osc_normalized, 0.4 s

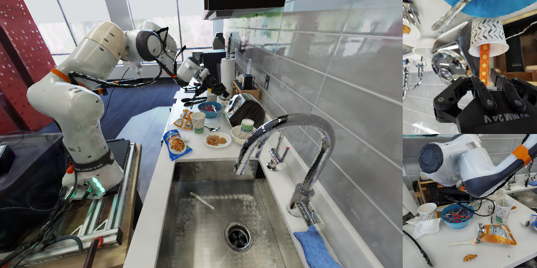R 656 422 336, 64 -56 -52, 67 74 2, 32. Camera 301 -528 715, 15 82 -55, 98 -21 -4

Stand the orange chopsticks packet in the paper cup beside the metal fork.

[0.033, 0.007, -0.007, 0.001, 0.003, -0.003, 0.26]
